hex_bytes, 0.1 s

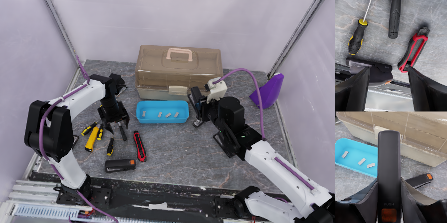R 135 609 442, -34 29 90, 93 0 36, 29. L -198 755 412, 1 100 -4, 88 1 47, 53. Camera 854, 1 83 55, 100 -1 0

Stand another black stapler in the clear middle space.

87D87C8097A67EC827FFF8147787F681281987764D
